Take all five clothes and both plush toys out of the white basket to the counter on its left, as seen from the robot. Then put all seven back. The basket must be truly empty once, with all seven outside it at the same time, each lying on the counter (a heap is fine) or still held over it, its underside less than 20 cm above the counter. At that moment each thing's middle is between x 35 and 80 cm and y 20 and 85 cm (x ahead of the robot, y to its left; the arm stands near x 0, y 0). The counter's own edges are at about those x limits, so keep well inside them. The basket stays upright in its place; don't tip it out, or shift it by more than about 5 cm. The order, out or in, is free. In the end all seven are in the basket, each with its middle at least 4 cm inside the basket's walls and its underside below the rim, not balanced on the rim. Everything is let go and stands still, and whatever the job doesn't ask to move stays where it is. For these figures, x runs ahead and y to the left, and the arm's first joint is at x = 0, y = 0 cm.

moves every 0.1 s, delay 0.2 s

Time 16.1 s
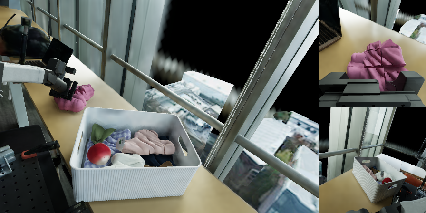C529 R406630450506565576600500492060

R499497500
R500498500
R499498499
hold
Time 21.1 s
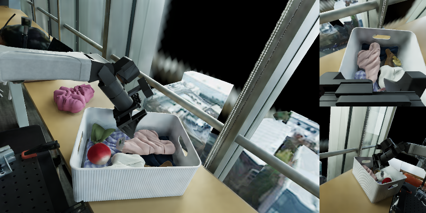C529 R498597371562576518530498405072

hold
hold
hold
hold
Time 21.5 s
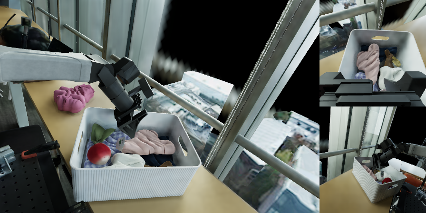C529 R499597371564575517528499404072

R507504502
R515508504
R526516507500499499500
R534522508501499499500
R533533506
R532539503
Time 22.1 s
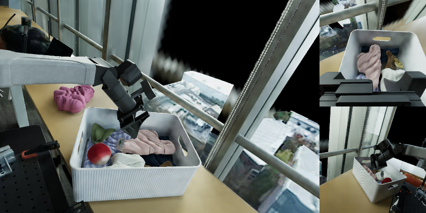C529 R502600374564575518528499404072

R525540502500498500500
R519539504500497500500
R513532505500496500500
R510526503501496500500
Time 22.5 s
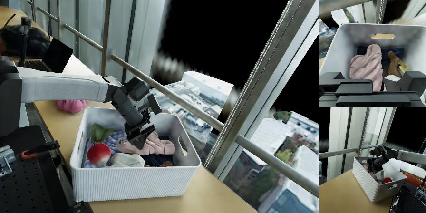C529 R510614375564575515525498403072

R507523502500496501500
R505523500500497502500
R503521499499497503460
R502521499499497503460
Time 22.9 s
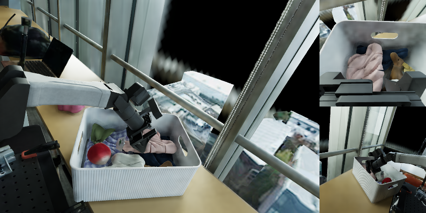C529 R512616376566573516526499403072

R501520499499497503460
R501515501500496503460
R501514500500497503460
R501513500499497502460
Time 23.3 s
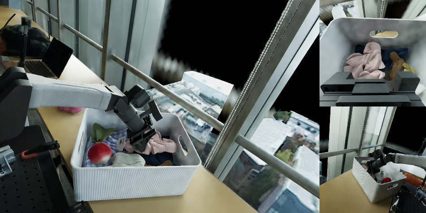C529 R513618376566574516526498403045

R501513499499498502490
R501512499499498502490
R500511498
R500511498
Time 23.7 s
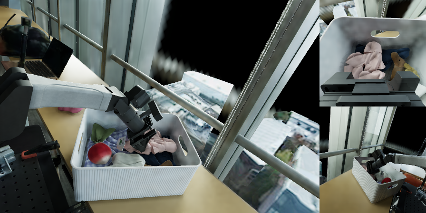C529 R513619376565574517527498404045

R500511498
R500510498
R500511498
R500510498
R499502498
R497493497
R495474497500498501490
R492455496501498500490
R491431496505497497490
R491409496509496494490
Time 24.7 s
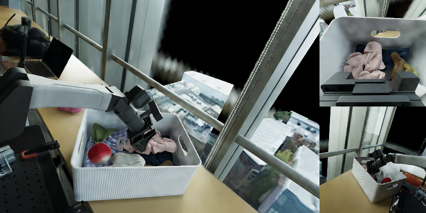C529 R512618376564575518529498404045

R493386497514495490490
R495366497519494485490
R497365497520494483490
R497373497519495483490
